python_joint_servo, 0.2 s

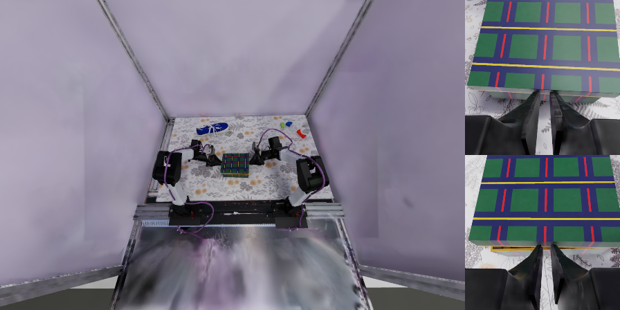R joints 14 95 51 -17 -63 -50, 282 -89 89, -1 92 -40, 99 -5 -13, 10. L joints -8 104 52 -21 74 66, 291 109 69, -5 -96 -27, -100 3 9, 10. Camera -169 10 958, 50 2 -86, 0 -100 -2
right.servo_j([0.248, 1.663, 0.890, -0.301, -1.095, -0.880])
right.gripper.move(0.010)
left.servo_j([-0.143, 1.821, 0.911, -0.360, 1.292, 1.160])
left.gripper.move(0.010)

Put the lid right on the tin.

right.servo_j([0.257, 1.689, 0.904, -0.259, -1.115, -0.900])
left.servo_j([-0.137, 1.853, 0.917, -0.330, 1.365, 1.166])
